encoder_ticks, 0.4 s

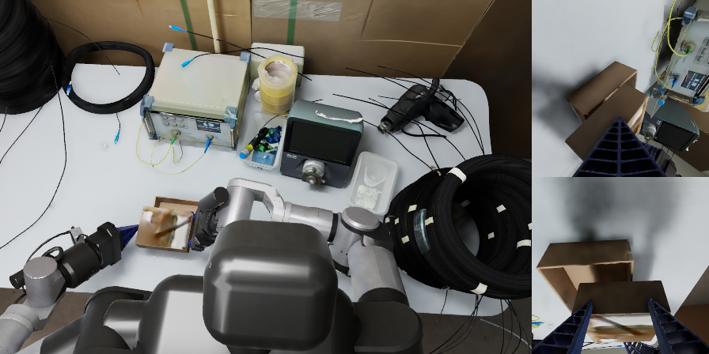R joints -61 -11 64 -88 -52 66 85, 268 190 96, 0 42 -91, -100 6 3, 64. L joints 36 62 -1 -105 140 27 83, 270 347 99, 68 -43 -59, 64 -5 77, 0. Camera 9 -24 1224, 35 2 -93, 6 -100 0
1358,1928,2778,1045,1451,2804,3012,64,2456,2754,2041,858,3643,2350,2994,0

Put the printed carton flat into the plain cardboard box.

1335,1902,2760,1065,1393,2777,2972,64,2416,2816,1994,817,3634,2287,2930,0
